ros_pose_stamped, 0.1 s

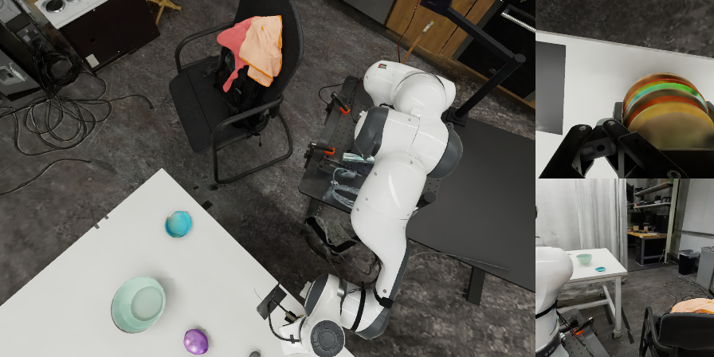R 736 1 39, 6 0 -100, 16 99 1, 72. Camera 679 -147 1062, -32 -14 -94, -42 91 0
pose: {position: {x: 0.7357, y: 0.0014, z: 0.0392}, orientation: {x: 0.078, y: 0.996, z: 0.000, w: 0.031}}
gripper: {position: 0.0716}

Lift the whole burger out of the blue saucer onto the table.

pose: {position: {x: 0.7513, y: 0.0023, z: 0.0268}, orientation: {x: 0.090, y: 0.995, z: -0.002, w: 0.036}}
gripper: {position: 0.0312}
